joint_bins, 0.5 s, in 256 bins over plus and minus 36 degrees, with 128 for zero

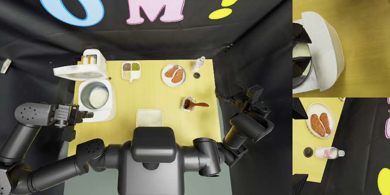R joints 11 -34 -53 -145 5 83 85, 374 -437 266, 73 34 -59, 40 -91 -2, 108. L joints -53 116 -37 -132 -5 -73 -67, 199 379 252, 14 -2 -99, 17 99 0, 29. Camera 152 7 1029, 19 2 -98, 0 -100 -2

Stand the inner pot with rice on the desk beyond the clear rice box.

128 128 128 128 128 128 128 255 171 126 138 160 145 177 114 71
